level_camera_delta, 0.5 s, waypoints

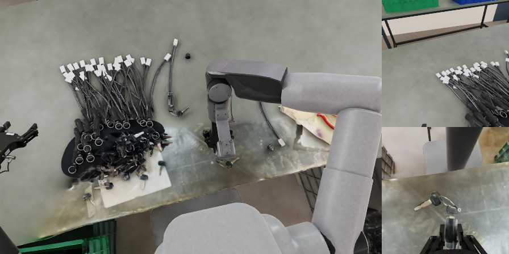R 89 928 208, 7 90 -44, -100 4 -9, 19. L -476 796 238, 9 59 81, 99 0 -11, 70. Camera 997, 0 96 29, 100 0 0

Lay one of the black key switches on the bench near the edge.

R498535496498496500481
